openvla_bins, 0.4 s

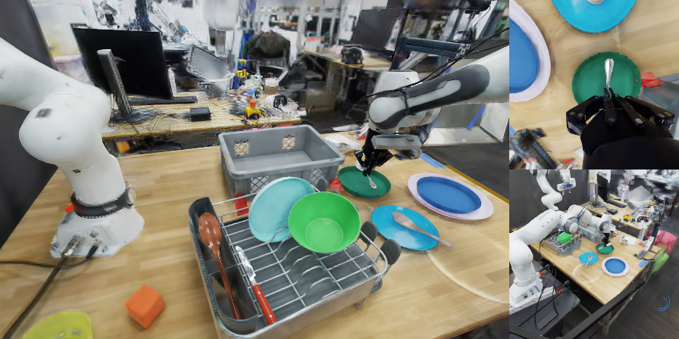R 399 11 877, -3 83 55, -100 -1 -4, 5. Camera 545, 2 -83 -56

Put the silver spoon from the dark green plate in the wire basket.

111 133 84 129 122 125 1
